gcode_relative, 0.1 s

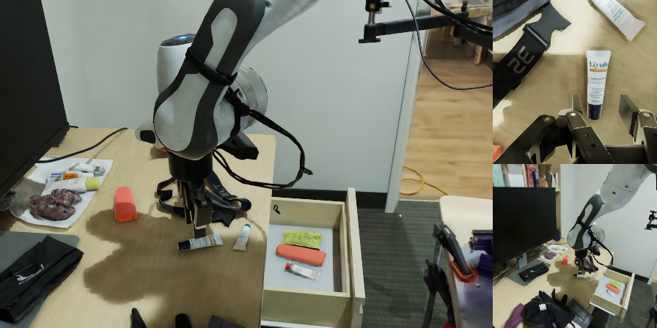R 567 -154 51, -1 0 -100, -57 82 1, 42. Camera 315 563 631, 18 -84 -51, -98 -21 0

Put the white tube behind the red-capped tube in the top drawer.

G91 G1 X-0.3 Y-0.1 Z-5.4 A0.0 B0.0 C0.0 S41.9
